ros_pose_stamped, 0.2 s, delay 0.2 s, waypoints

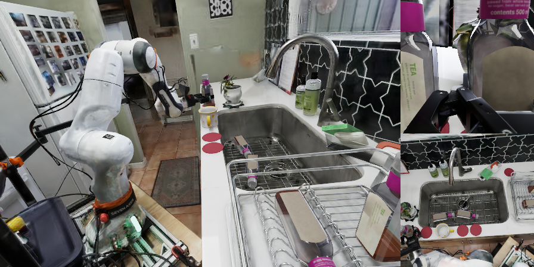R 746 208 342, 92 -40 1, -40 -92 0, 59. Camera -119 -617 675, 60 67 -44, 70 -71 -13
pose: {position: {x: 0.7456, y: 0.2076, z: 0.3422}, orientation: {x: 0.688, y: -0.141, z: 0.696, w: 0.147}}
gripper: {position: 0.0594}

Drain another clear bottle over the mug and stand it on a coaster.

pose: {position: {x: 0.7496, y: 0.2070, z: 0.3249}, orientation: {x: 0.693, y: -0.143, z: 0.692, w: 0.144}}
gripper: {position: 0.0876}
